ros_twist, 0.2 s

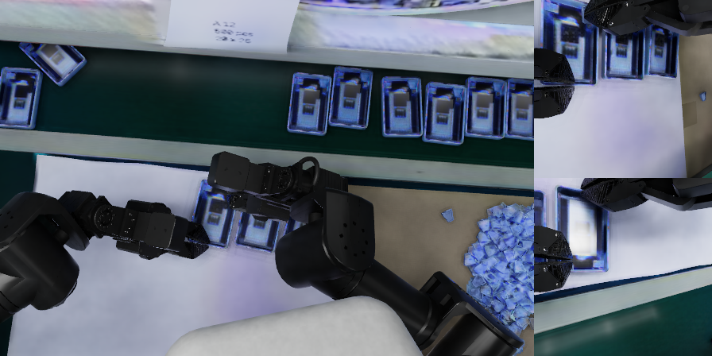R 315 89 22, 7 50 -86, 99 -13 0, 0. L 225 132 21, -8 -58 -81, -99 14 0, 2. Camera 185 18 953, 17 1 -98, 7 -100 0

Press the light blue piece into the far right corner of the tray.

right_twist: {linear: {x: 0.000, y: 0.000, z: 0.000}, angular: {x: -0.02, y: 0.00, z: -0.01}}
right_gripper: {position: 0.000}
left_twist: {linear: {x: 0.000, y: 0.000, z: 0.000}, angular: {x: 0.00, y: 0.00, z: 0.00}}
left_gripper: {position: 0.000}
